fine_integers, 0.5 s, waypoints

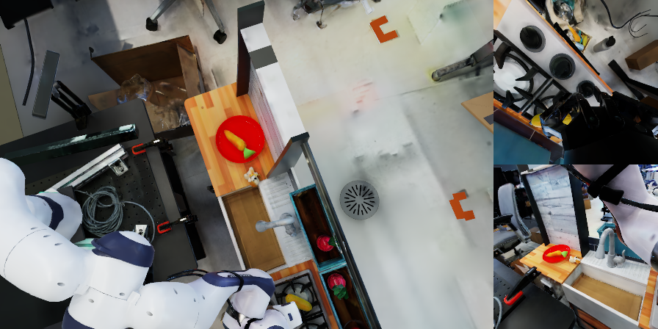R 510 -479 139, -1 0 -100, -73 68 1, 34. Camera 534 -187 1388, 5 16 -99, 95 -31 0
50968,-47903,13901,12446,-28774,-54,3357

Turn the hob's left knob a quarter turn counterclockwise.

51079,-47759,14750,12443,-28786,-67,5192
